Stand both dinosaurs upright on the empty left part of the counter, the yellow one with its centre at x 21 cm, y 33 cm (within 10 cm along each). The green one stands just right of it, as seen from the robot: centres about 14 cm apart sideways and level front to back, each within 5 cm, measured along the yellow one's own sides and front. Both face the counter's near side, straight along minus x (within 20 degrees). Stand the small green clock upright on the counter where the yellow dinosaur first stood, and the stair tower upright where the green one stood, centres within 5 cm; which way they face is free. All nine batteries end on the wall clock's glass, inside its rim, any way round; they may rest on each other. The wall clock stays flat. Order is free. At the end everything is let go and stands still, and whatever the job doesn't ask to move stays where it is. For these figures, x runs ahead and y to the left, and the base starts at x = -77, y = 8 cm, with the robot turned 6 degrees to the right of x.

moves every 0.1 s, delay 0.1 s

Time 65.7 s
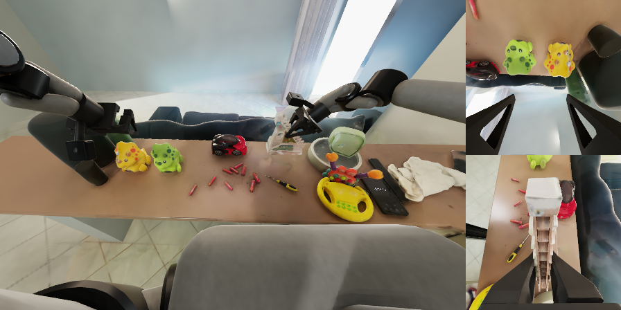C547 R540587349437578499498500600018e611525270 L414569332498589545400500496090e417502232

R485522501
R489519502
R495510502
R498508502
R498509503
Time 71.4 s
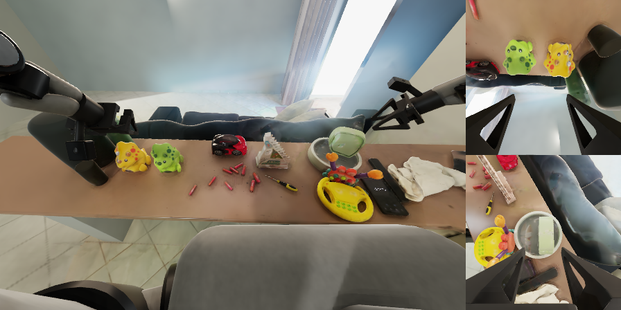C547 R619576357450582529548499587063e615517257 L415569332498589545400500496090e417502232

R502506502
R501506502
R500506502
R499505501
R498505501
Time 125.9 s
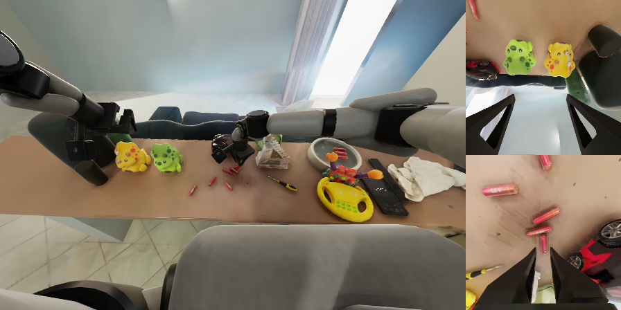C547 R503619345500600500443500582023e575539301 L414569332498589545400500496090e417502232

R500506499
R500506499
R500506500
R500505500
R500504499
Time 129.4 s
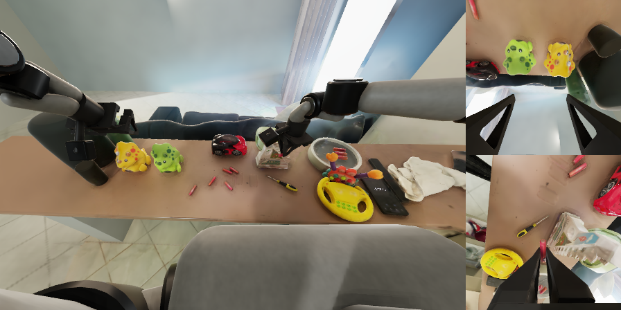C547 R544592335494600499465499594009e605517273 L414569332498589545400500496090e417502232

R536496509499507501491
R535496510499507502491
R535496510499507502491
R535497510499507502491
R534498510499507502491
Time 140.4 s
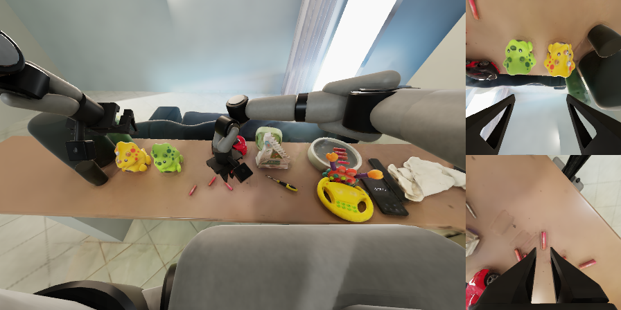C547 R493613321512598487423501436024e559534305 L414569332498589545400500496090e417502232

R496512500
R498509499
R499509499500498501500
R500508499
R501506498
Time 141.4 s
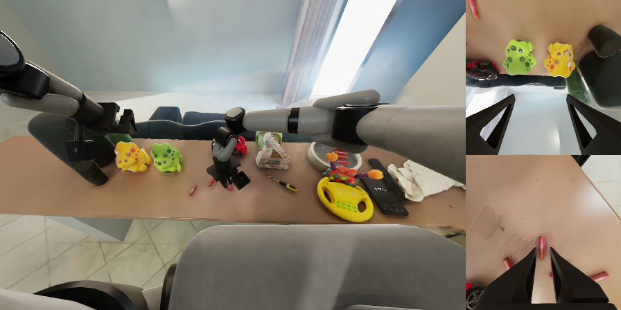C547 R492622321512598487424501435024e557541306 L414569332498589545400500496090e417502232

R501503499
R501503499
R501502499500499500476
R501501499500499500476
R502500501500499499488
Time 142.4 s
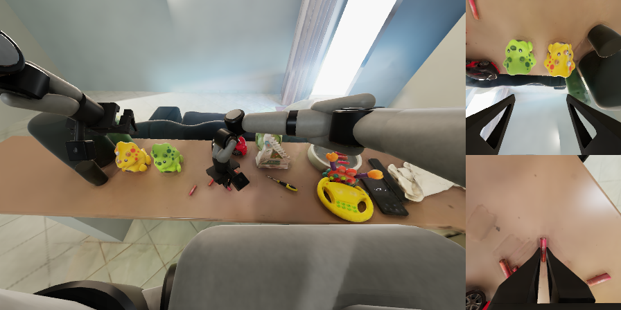C547 R491623321511599487424500435009e557543306 L414569332498589545400500496090e417502232

hold
hold
hold
R504489500
R507479500501500499491
R519477500501507499491
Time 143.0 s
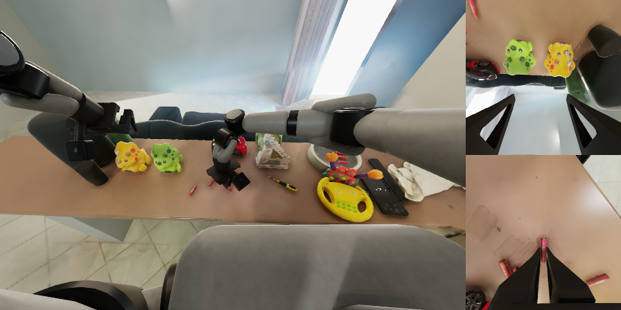C547 R492621320511598487425500434009e560541305 L414569332498589545400500496090e417502232

R529480502502514500491
R539488502502520500491
R541490502502522500491
R538490501502522501491
R537490501502521501491
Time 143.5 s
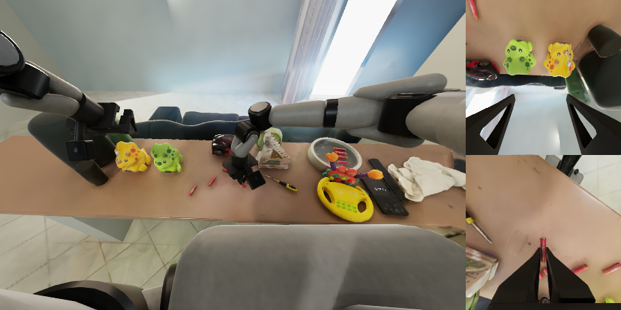C547 R508615320507599488409501459009e577531299 L414569332498589545400500496090e417502232

R538490503501522501491
R538490503501522501491
R538490505502522500491
R537490505502521500491
R536490507501521501491
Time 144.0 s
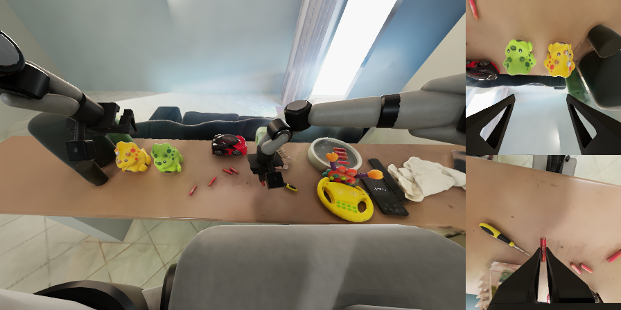C547 R526612322502599489400502493009e593524288 L414569332498589545400500496090e417502232

R536490508501522501491
R535491511501522500491
R534490512501522500491
R532489515502522500491
R533489517501522500491
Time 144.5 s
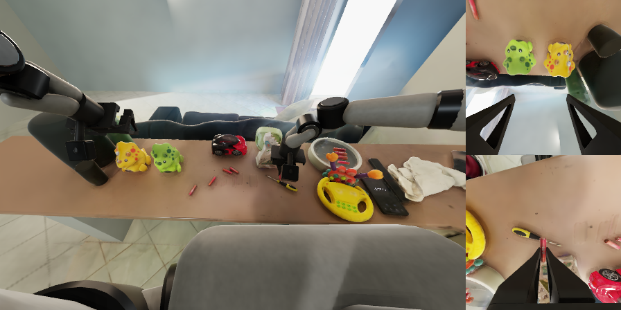C547 R543609327499600490404501528009e601518278 L414569332498589545400500496090e417502232

R531490519501521500491e510496486
R532490523501522500491e509498488
R531491524500522500491
R531494522499522500491
R529494523499522500491
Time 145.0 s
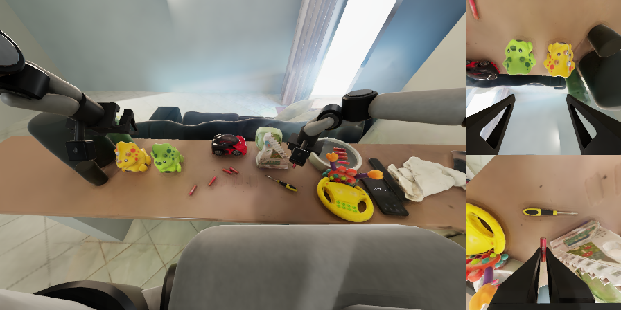C547 R557605337495600492419501559009e604517273 L414569332498589545400500496090e417502232

R528492525500522501491
R529493525500521501491
R529495524499521501491
R529496524499522501491
R527497523499521501491
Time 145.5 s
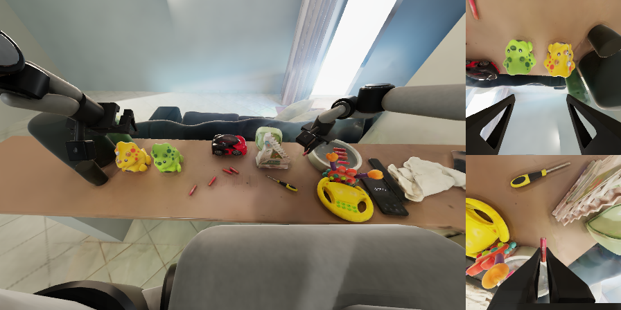C547 R572602349492600495446500584009e605518274 L414569332498589545400500496090e417502232

R526498522499520502491
R525500523499520502491
R526501522498521502491
R526502521498521502491
R526503520499521503491
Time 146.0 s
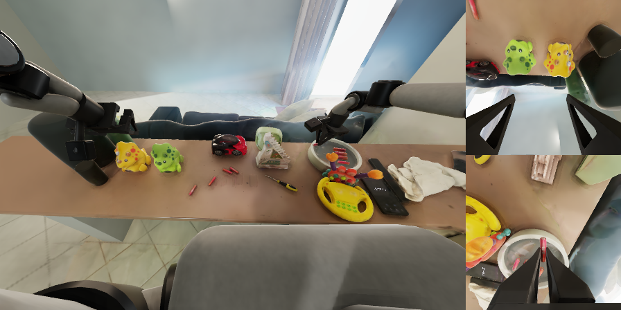C547 R586603361488599497478500598009e604521277 L414569332498589545400500496090e417502232

R526504520500520503491
R524506518500519503491
R521507517500518503491
R516508514499515503491
R513509512499512502491
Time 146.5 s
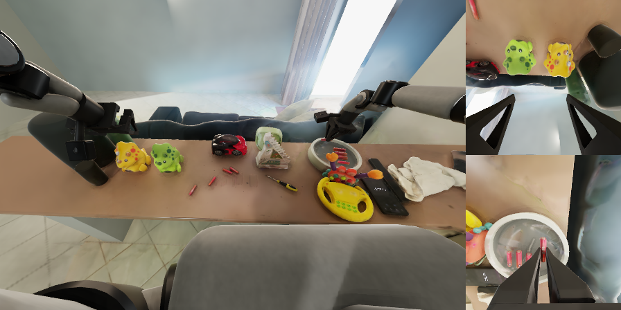C547 R600606369485599502509500600009e603526281 L414569332498589545400500496090e417502232

R505506507500507502491e500509504
R502507504500503501491e501509503
R503508503
R504507502
R501506502
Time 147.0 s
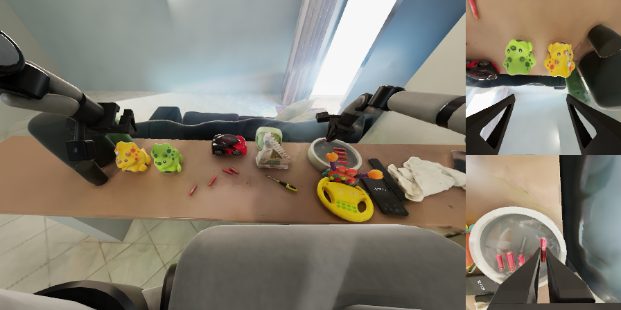C547 R603610372484599503516500599009e602530284 L415569332498589545400500496090e417502232

R498505502
R499505502
R499505501
R499504502
R499502503
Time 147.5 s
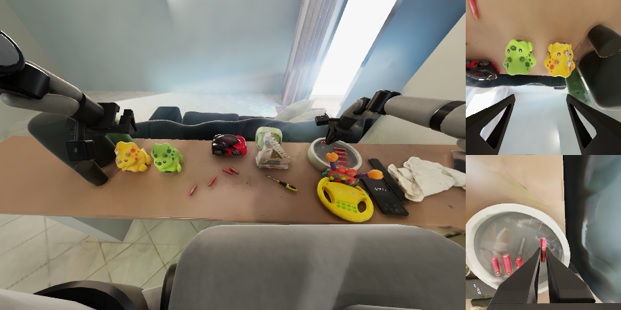C547 R603613371483599501516501599009e601532285 L415569332498589545400500496090e417502232

R499502503501500501514
R499503502501501501512
R499502502501501500510
R499500502
R499497503
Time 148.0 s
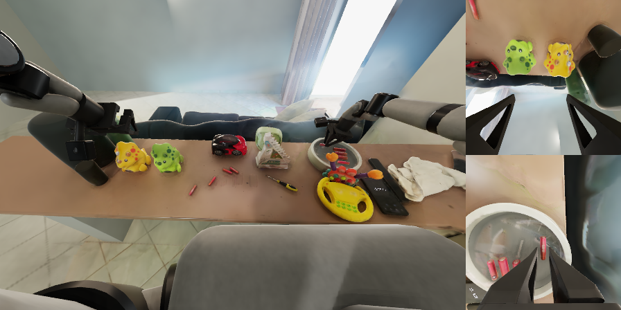C547 R603615372483599502516501599019e601533285 L415569332498589545400500496090e417502232

R499497502
R499498502
R499497502
R499498502
R499498501
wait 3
R499488499
R498477498
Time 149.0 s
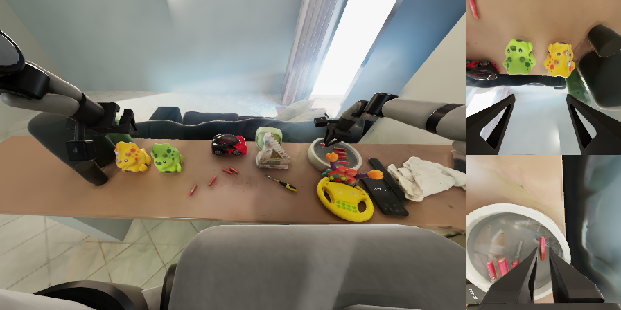C547 R602615372483599502517500599019e602532284 L415569332498589545400500496090e417502232

R487470492500496500506
R483471484500493499506
R477477479500491499500
R476481478500491499500
R476483479500491498500
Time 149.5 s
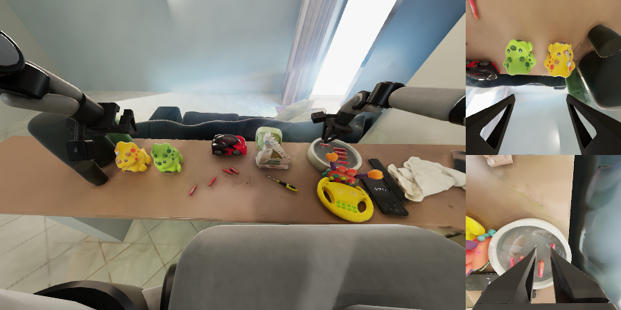C547 R592604365484599500504500600024e604524279 L414569332498589545400500496090e417502232

R475484480500491499500
R474485480501491499500
R474487479501492499500
R473488479500491499500
R472488480500491499500
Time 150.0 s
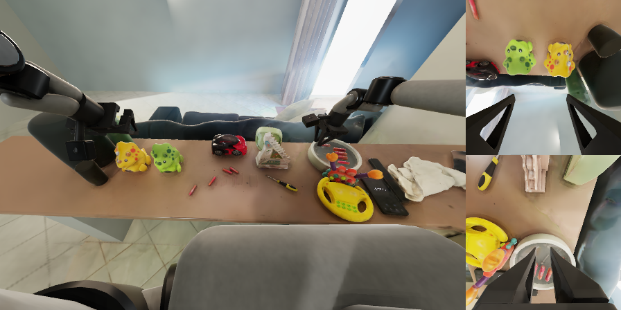C547 R578599354487599498488500599024e606517272 L414569332498589545400500496090e417502232

R472490480500491499500
R472491479500490499500
R472493480501490499500
R471493481501490499500
R471494482501490499500e502499497
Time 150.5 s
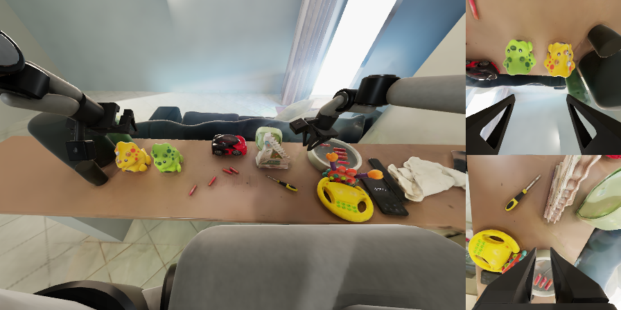C547 R562596344488599496471501596024e606514270 L414569332498589545400500496090e417502232

R471495482501490499500e501500499
R470498481500490500500
R471501480499490500500
R468500483499489500500
R464498485500488500500
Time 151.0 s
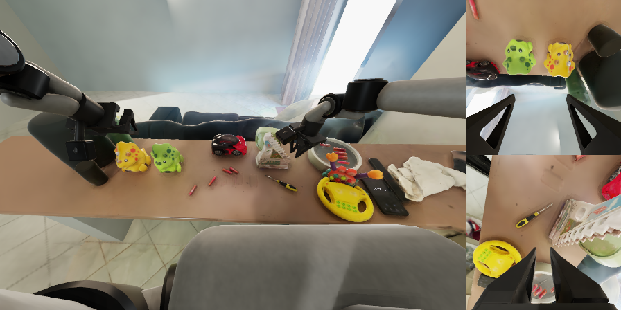C547 R548595335488599494455500590024e605514270 L414569332498589545400500496090e417502232

R464500485500488500500
R465501484500488500500
R464501486500488500500
R463502487499488500500
R463503489499487500500
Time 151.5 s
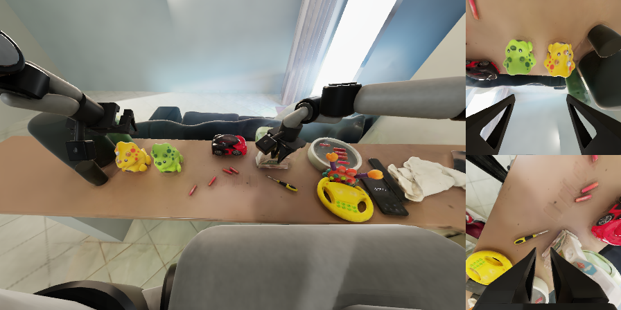C547 R530596329489599493439499579024e601515277 L414569332498589545400500496090e417502232

R463504489499487500500
R463505491499487500500
R463507492498487500500
R463508495498487500500e481519525
R463507496498487500500e480520525
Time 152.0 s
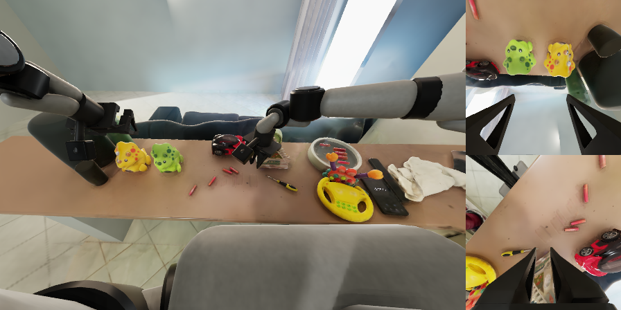C547 R512598325491599489424500565024e592520288 L414569332498589545400500496090e417502232

R461507497498487501500
R462508498498486501500
R462508499499487501500
R463508500499487501500
R465508500499492500500
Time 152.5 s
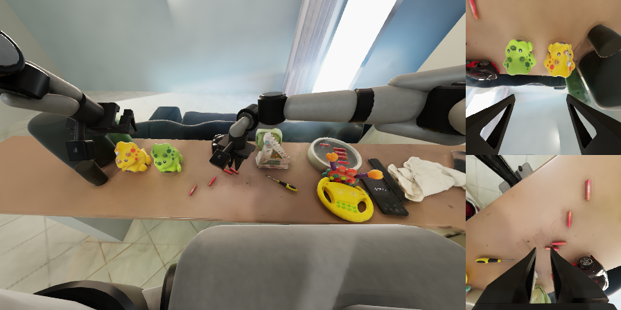C547 R494602326492599486412500548024e580529298 L414569332498589545400500496090e417502232

R467508501499497500500
R472508501
R477507501
R488504501
R490504500
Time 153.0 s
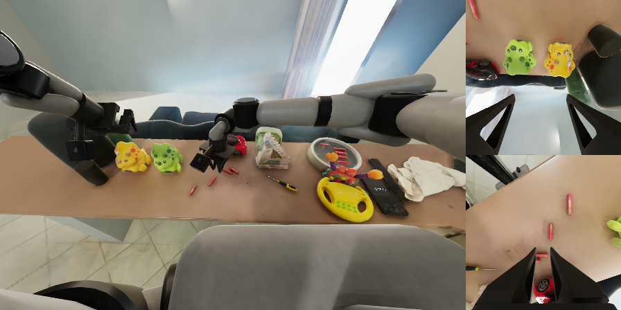C547 R481606326492598485411499546024e570534303 L414569332498589545400500496090e417502232

R490506502
R492505501
R494505499
R496506500e492499502
R497506501e493498501
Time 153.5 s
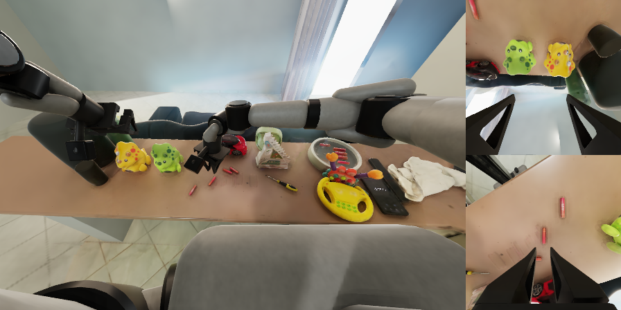C547 R478608327492599485411499546024e566536304 L414569332498589545400500496090e417502232

R498506499
R497505499
R499504499
R500505499
R500505499
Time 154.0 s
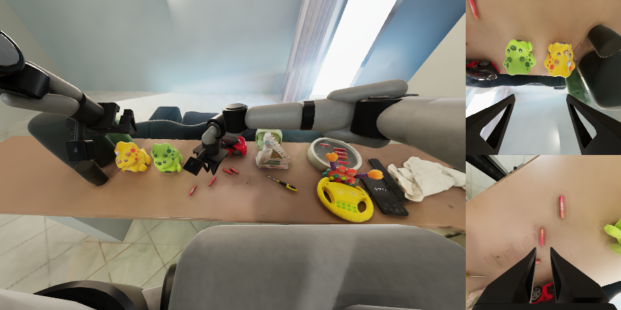C547 R477610327492599485411500546024e564536305 L414569332498589545400500496090e417502232

R500505498
R500502499
hold
hold
R501509499
R501517498
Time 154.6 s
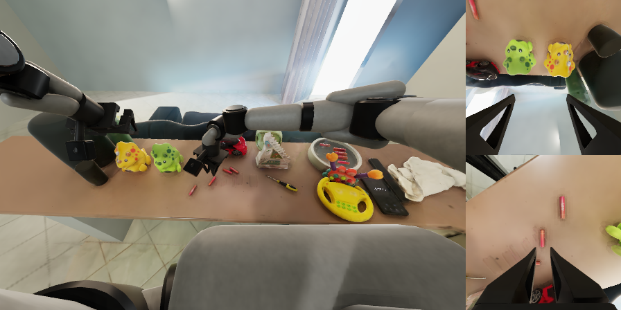C547 R477612327492599485411500546024e564537305 L414569332498589545400500496090e417502232

R502514497
R500510498499500499500
R498510499
R499508499
R500508498
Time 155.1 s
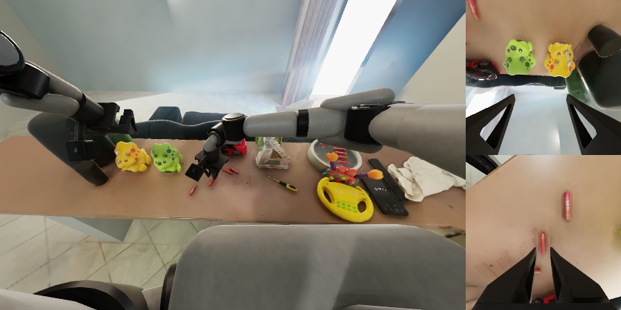C547 R477619326493599484412501547024e563540305 L414569332498589545400500496090e417502232

R500507499
R500507499
R500507498
R499507499
R500505499
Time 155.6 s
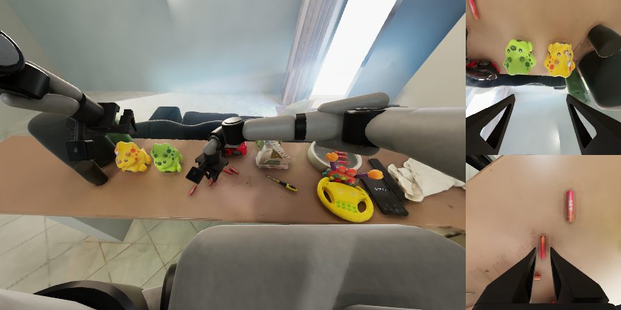C547 R477622326493599484412501547024e562542305 L414569332498589545400500496090e417502232

R500504499
R500505499
R500504498500500500476
R500502498500500500476
R500501498500499500488
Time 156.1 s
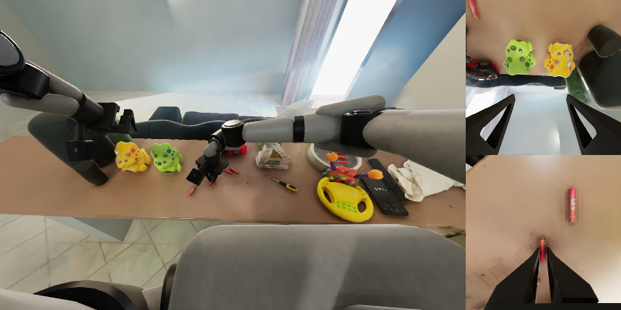C547 R477623326493599485412501547009e562543305 L414569332498589545400500496090e417502232

R501501498500499500491
R501501498500499500491
R501501499500500500491
R501501499
R501501499
R501501499
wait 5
R504491498
R508481497
R520478498
R532479500500503498491
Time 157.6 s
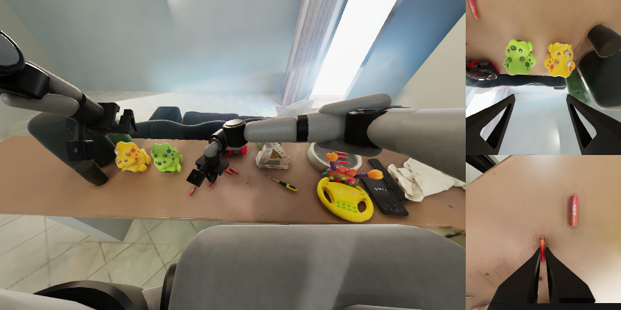C547 R479620324492599485411500545009e566540304 L414569332498589545400500496090e417502232

R538484501501508498491
R539486500502512498491
R538488499503513498491
R539489499503513498491
R538488501503513498491
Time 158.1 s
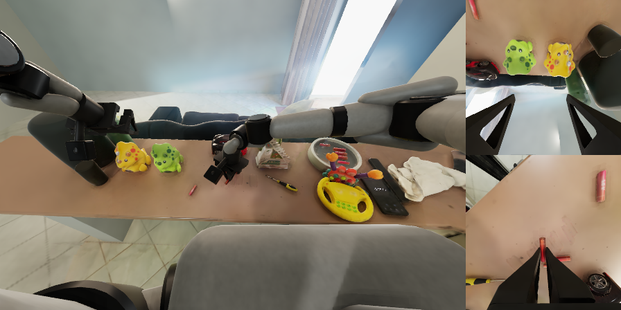C547 R497614323493599489420501559009e580532298 L414569332498589545400500496090e417502232

R538488501502513498491
R538488502502513498491
R538489502502513498491
R538489502502513498491
R538489503502513499491
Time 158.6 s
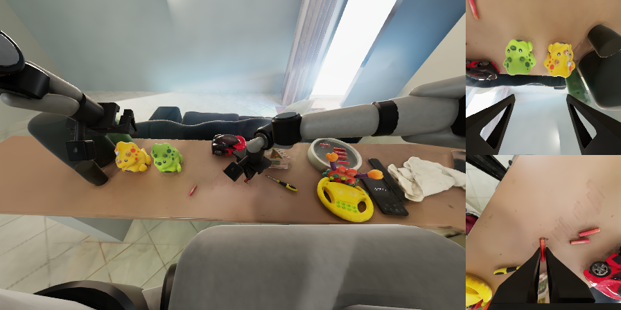C547 R515611323495600494433501575009e591524289 L414569332498589545400500496090e417502232

R538488505501512499491
R539489506501513499491
R538488508501513499491
R536488508501512499491
R535488512501512499491
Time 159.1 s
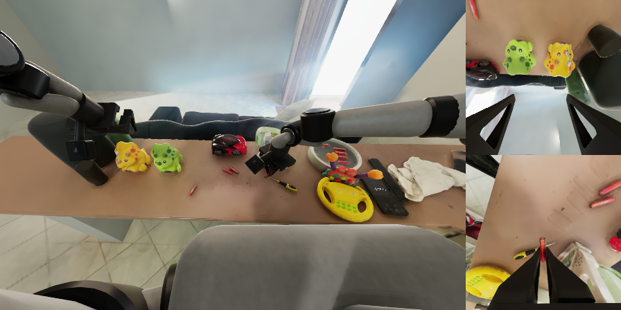C547 R534608325496600496450501586009e600519279 L414569332498589545400500496090e417502232

R534487514501512500491e513495481
R533487518501512500491e512497484
R534489519500512500491
R532493518498511501491
R532493520498511501491
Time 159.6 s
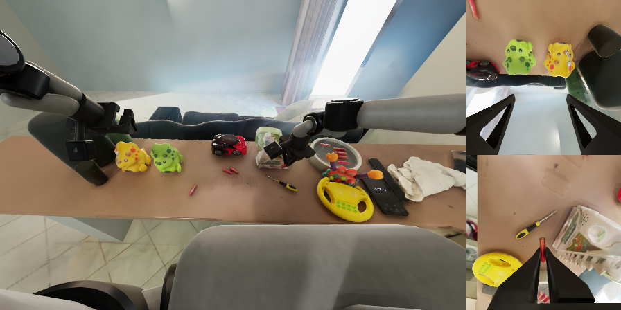C547 R549604333495600498467500594009e605517273 L414569332498589545400500496090e417502232

R530490523500511501491
R528492521499511502491
R528493522499511503491
R529494523499511503491
R529496522499510503491
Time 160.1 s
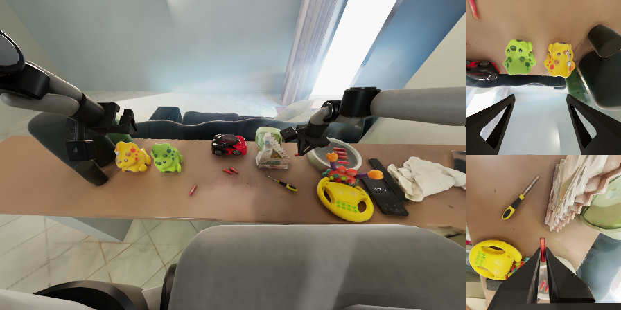C547 R564601345493600499484500599009e606518272 L414569332498589545400500496090e417502232

R529497521499510503491
R529498520499510503491
R529499519499510503491
R529500518499510504491
R527502516499509505491
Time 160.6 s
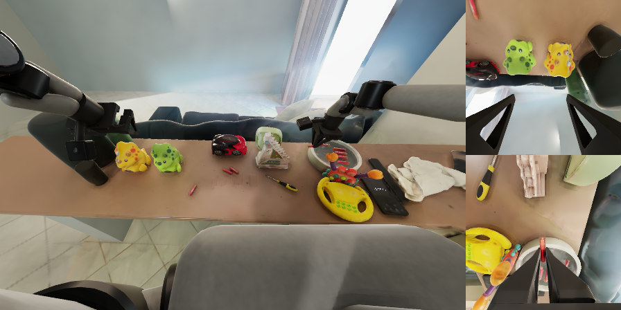C547 R580601356489599501503500600009e607521273 L414569332498589545400500496090e417502232

R527504516500509505491
R528505515500510504491
R526506513500507504491
R523506512500504503491
R518507510
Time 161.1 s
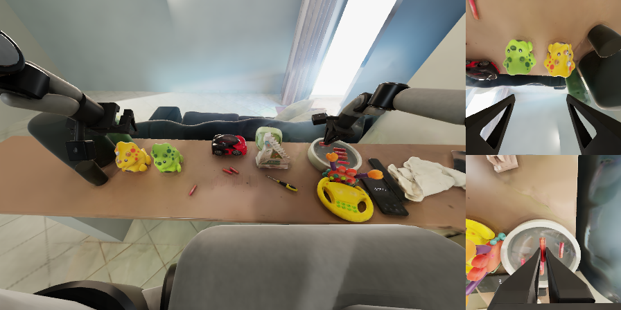C547 R595605363484599503516500599009e607525275 L414569332498589545400500496090e417502232

R514508509
R506504506
R503505504
R503505504
R503504504
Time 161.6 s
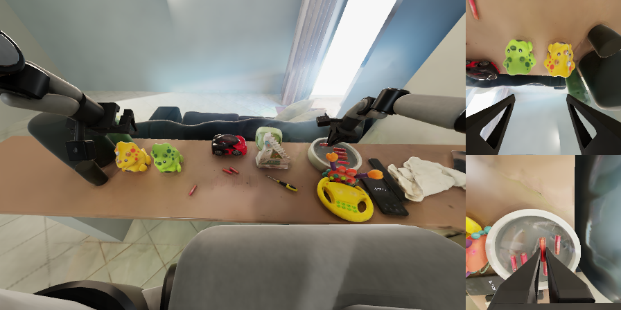C547 R600610365484599502517501599009e607529278 L414569332498589545400500496090e417502232

R501504503
R499503504
R499502504
R499502504
R499502504
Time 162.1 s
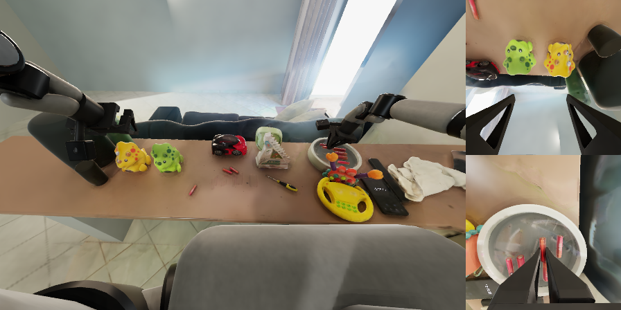C547 R601614364484599501517502599009e606531279 L414569332498589545400500496090e417502232

R499500504
R499500504501500501514
R499500504501500501512
R498499504501499501510
R498498504
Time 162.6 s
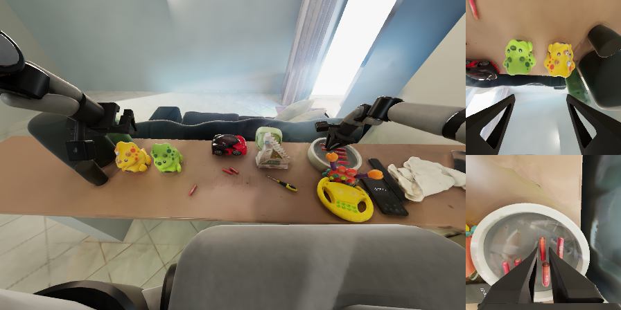C547 R601616364483599501516502599019e606532279 L414569332498589545400500496090e417502232

R499496504
R499496503
R499496503
R499496503
R499496502
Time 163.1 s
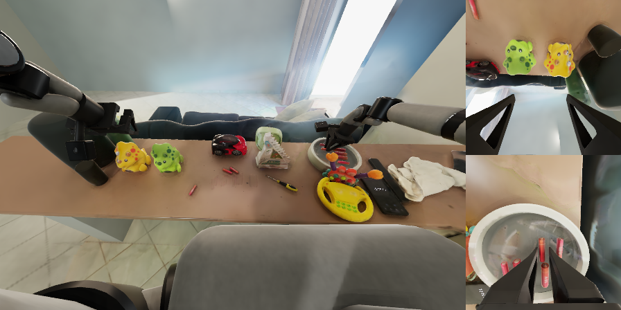C547 R601616365483599501516501599019e606532279 L414569332498589545400500496090e417502232

R499497501
R499497501
R499498501
R499498501
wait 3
R498489499501500500500
R496478498
R487472492501501499506
R483474486501502499506
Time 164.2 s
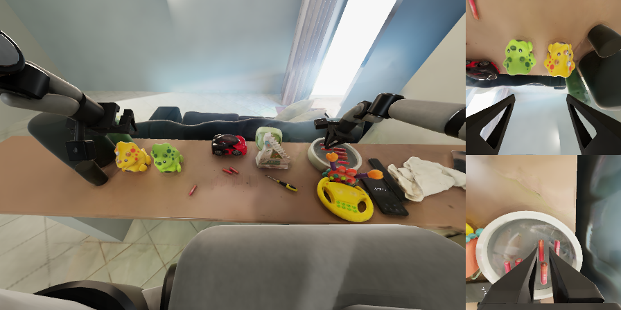C547 R598609365483599503515500599021e607529278 L414569332498589545400500496090e417502232

R476481481500497499500
R476484482500493497500
R475485482500491496500
R474486483500491496500
R475488482501490496500
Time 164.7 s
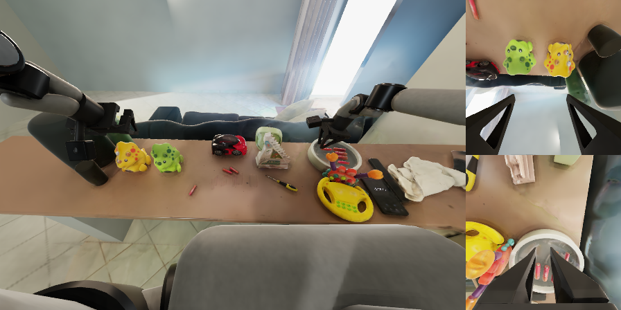C547 R583603356485599500502500600024e608522272 L414569332498589545400500496090e417502232

R476488482501490496500
R475489482501490496500
R474489483501490496500
R473490483500490497500
R473491483500490497500
